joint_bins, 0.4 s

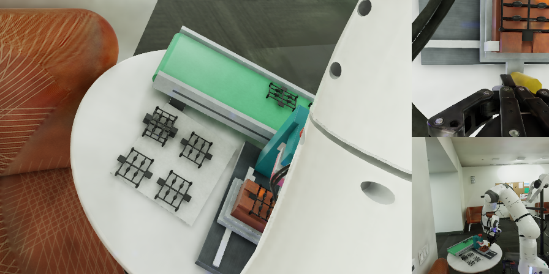R joints -8 30 -46 -138 68 144 15, 277 -383 60, 23 9 -97, 78 -61 13, 1. Camera 0 197 702, 52 -50 -69, -30 -86 40

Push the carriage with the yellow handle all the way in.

126 135 130 139 127 124 132 0
